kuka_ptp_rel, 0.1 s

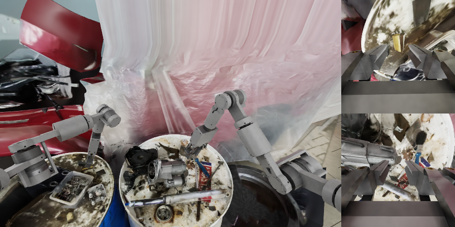R joints 151 -91 -95 -66 21 109 2, 634 -94 163, 15 22 -96, 51 -85 -12, 34. L joints 26 77 -32 -40 -46 100 37, 670 457 64, -11 41 -90, -97 -26 0, 46. Torso joints 59. Base. Camera 102 2 786, 82 1 -58, 1 -100 -1

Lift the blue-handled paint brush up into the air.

R: PTP_REL {A1 -0.60, A2 0.85, A3 -0.38, A4 3.36, A5 -1.71, A6 -3.09, A7 -0.56}
R: GRIP(36.7)
L: GRIP(46.8)
